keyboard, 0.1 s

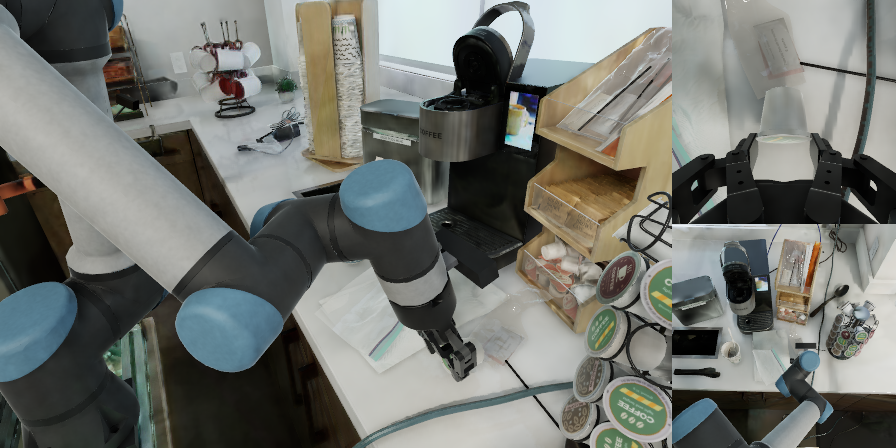R 112 444 414, 29 95 14, 42 0 -91, 46. Camera 488, -4 48 87, 100 8 0

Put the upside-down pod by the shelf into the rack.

> r1 x40
